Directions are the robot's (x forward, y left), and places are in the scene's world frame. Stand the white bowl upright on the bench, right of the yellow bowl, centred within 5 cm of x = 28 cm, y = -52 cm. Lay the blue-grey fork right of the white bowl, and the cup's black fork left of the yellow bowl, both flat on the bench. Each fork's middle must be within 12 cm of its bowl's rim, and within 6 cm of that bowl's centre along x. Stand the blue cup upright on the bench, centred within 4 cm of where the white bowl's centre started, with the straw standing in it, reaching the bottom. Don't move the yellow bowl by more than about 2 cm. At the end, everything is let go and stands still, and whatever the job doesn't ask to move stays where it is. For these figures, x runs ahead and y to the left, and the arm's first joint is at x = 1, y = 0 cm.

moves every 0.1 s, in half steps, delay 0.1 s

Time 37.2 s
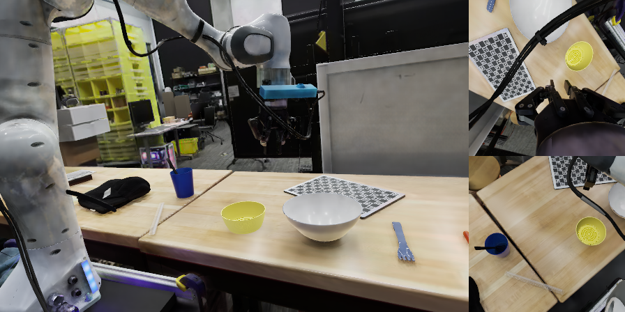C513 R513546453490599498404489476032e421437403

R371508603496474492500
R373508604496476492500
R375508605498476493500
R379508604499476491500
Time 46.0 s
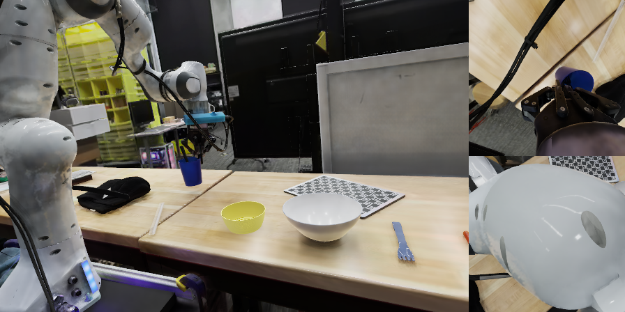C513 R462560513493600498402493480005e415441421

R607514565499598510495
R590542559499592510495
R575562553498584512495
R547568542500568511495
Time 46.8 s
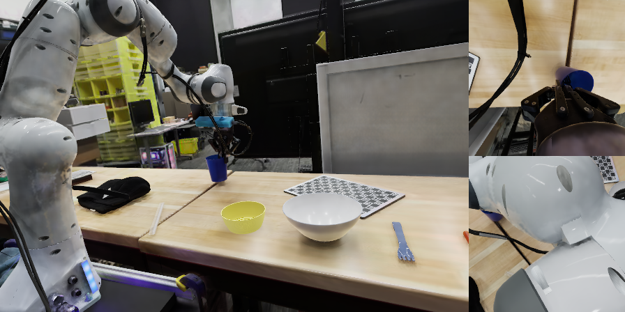C513 R481568521492600504412491547005e424449430

R499520515502508505495
R500516513502504505495
R500514513502504505495
R500514513502504505495
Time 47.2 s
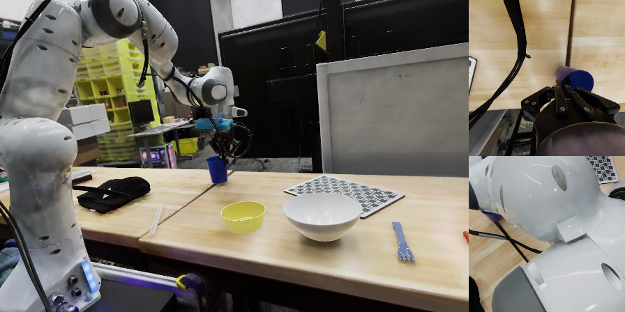C513 R481569521492600504413491548005e424450431

R498514512502504505495
R500514511
R502512507
R501506504
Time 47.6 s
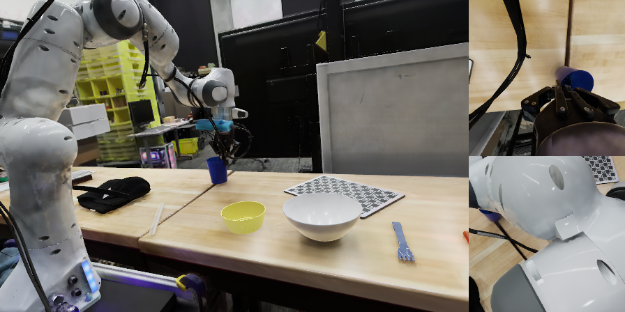C513 R481570523490599505414489550005e425451432

hold
hold
hold
hold
R499502497500498500527
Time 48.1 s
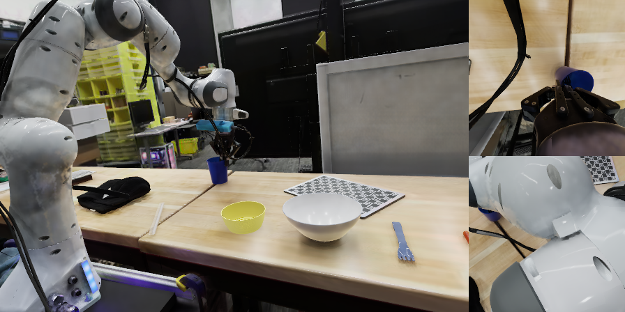C513 R481570523490599505414488550005e425451432

R499502497500498500527
R499502497500498500526
R499500497500498500516
R501498498500498500507
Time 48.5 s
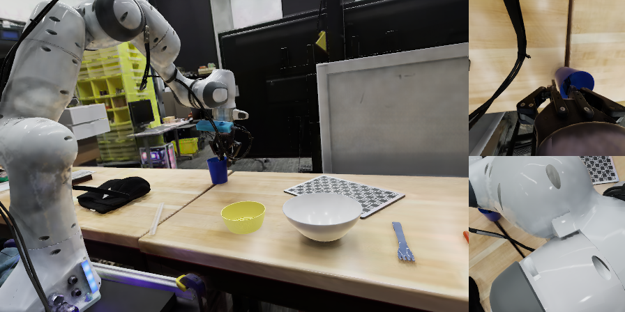C513 R481571523490599505414488550032e425451432

hold
hold
hold
hold
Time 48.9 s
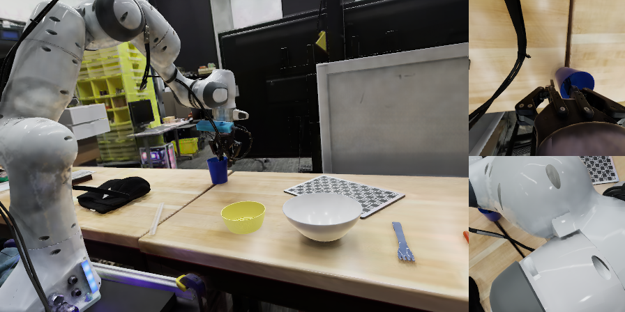C513 R481570523490599505414489549032e425451432

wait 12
R501488498
R501480496
R501460498503498499500
R498442499504498495500
R487428512515494486500
R473422522525490477500
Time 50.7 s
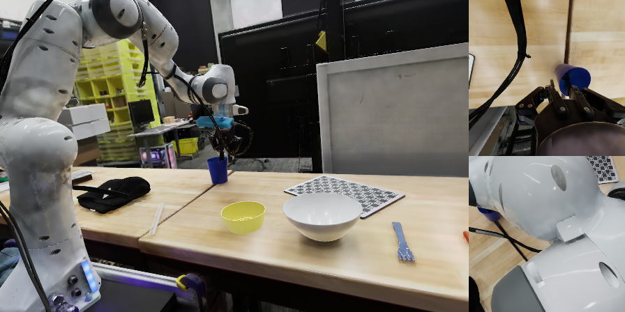C513 R482564525492599509413489549032e423448430

R459432532535484468500
R445448536541482461500
R447468524533484465500
R454482510524486472500
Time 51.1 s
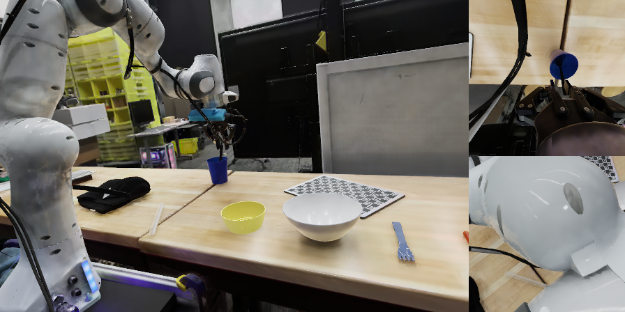C513 R478554534507596528409495541032e417443424

R470494496513492481500
R484498490506494487500
R493500489503496492500
R496500492502496494500
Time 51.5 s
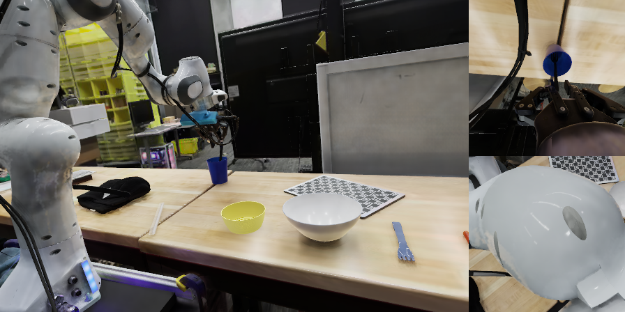C513 R475553534512593534408498538032e414441422

R496500492
R496500494
R496500494
R496500494
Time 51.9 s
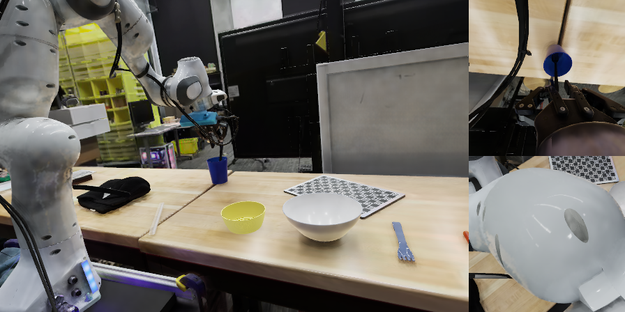C513 R474553533513593535407499537032e413440421

hold
hold
hold
hold
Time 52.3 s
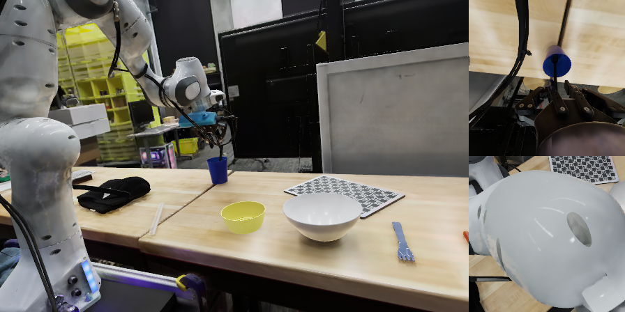C513 R474553533514593535407500536032e413440421

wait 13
R504504508
R506508513
R511516523500498500500
R515524535500496500500
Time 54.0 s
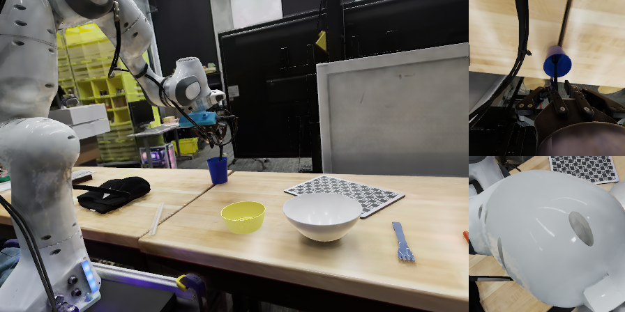C513 R474553533514593535407500537032e414440421

R520530545
R523534550500494500500
R522532546
R522528541
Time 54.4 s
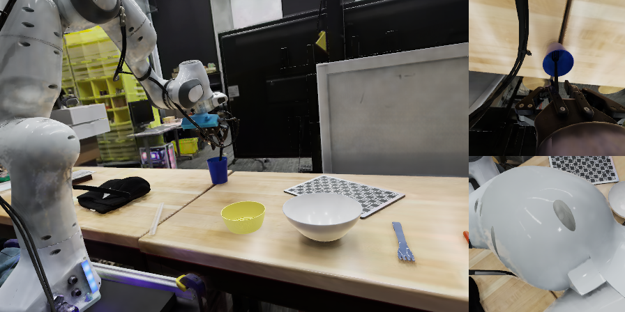C513 R476556537513593535407499536032e416443424

R518520534
R514514526
R510510520
R507506515
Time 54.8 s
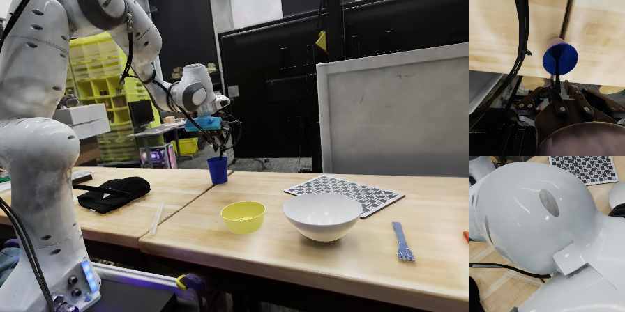C513 R477558540513593535407499536032e417445427

R506506513
R507504511
R507506511
R507506511
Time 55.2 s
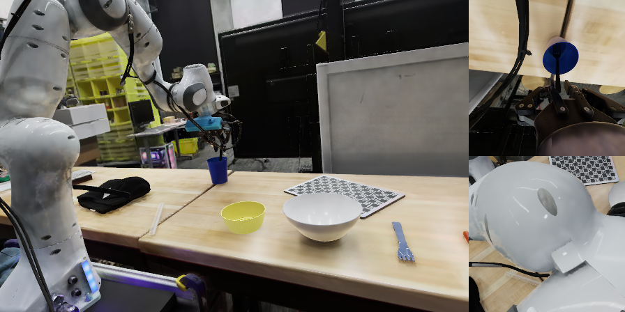C513 R477558540513593535406500535032e418445428

R504506508
R502504505
hold
hold
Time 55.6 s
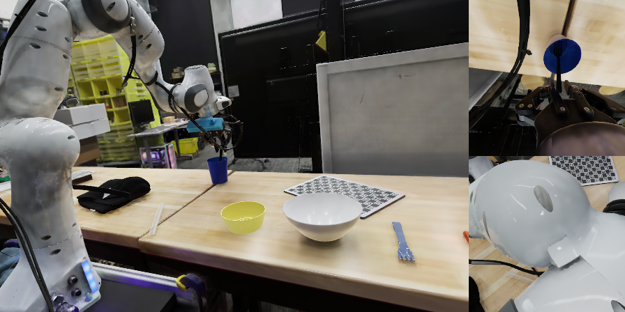C513 R478559542513593535406500534032e418446429

hold
R499496497
R499498497
R499498497
R499498497
R499498497
R499498497
R499498497
R499498497
R499498497
R497498497
R497498497
R497498497
R499498497
R499498497
R499498497500500500468
R497498497500500500468
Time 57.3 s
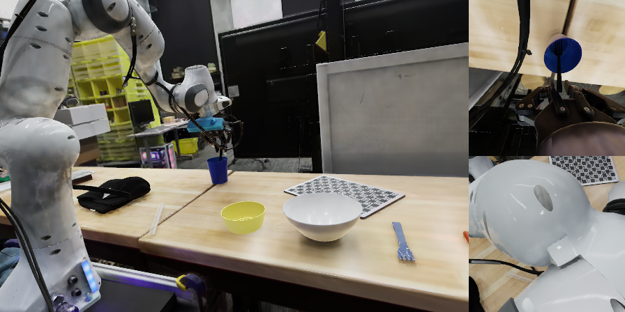C513 R478559542513593535406500534029e419446429

R497500497500500500471
R497500497499500502481
R497502497499500502486
R499502497499500502486
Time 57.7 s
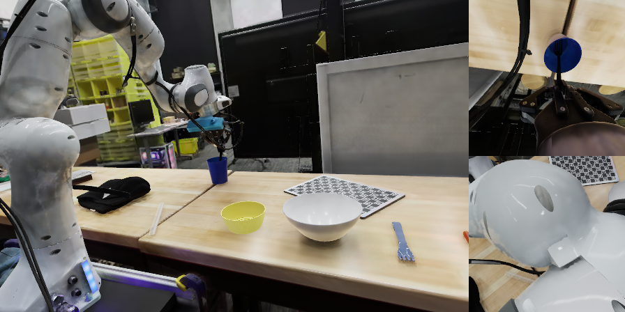C513 R478559542513593535406500534014e418446429

R499502497499500502486
hold
hold
hold
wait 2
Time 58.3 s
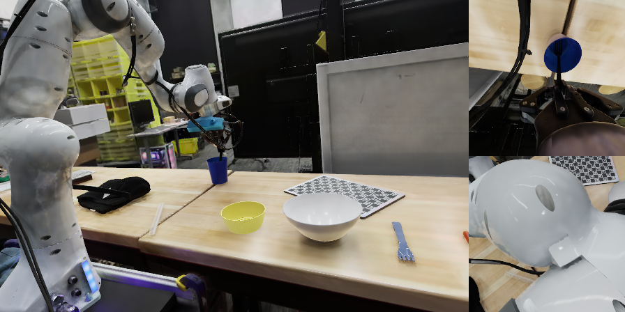C513 R478559542512593535406500534014e419446429

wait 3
R498490499
R499478502
R501448504
R505418510
